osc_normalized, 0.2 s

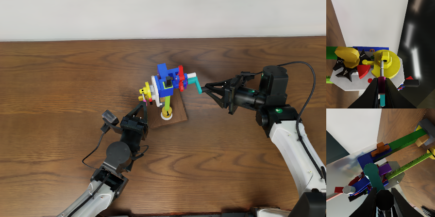R 389 -108 249, 46 82 -35, -47 -11 -87, 16. L 340 93 241, 95 -30 -1, 1 1 100, 8. Camera 50 42 932, 38 -1 -93, -3 -100 0

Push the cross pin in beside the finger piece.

[0.000, 0.000, 0.000, 0.000, 0.000, 0.000, 1.00, 0.011, -0.001, 0.005, 0.000, 0.000, 0.000, 1.00]
